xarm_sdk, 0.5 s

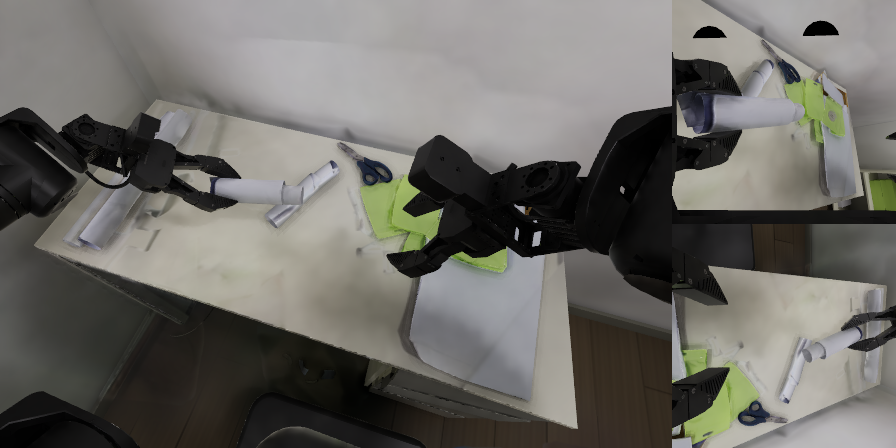R 409 1 235, 15 49 -86, 99 -8 13, 79. L 457 342 153, 33 -68 -65, -94 -22 -24, 45. Camera 143 28 701, 48 14 -87, 29 -96 0
right.set_servo_cartesian([409.0, 0.8, 235.0, 171.3, -29.8, 89.8])
right.set_gripper_position(626)
left.set_servo_cartesian([457.4, 341.7, 152.7, -159.7, -45.7, -91.5])
left.set_gripper_position(357)

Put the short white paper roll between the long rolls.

right.set_servo_cartesian([409.3, -5.3, 235.5, 171.1, -29.8, 89.8])
right.set_gripper_position(632)
left.set_servo_cartesian([508.1, 475.8, 143.1, -167.3, -46.9, -53.6])
left.set_gripper_position(315)
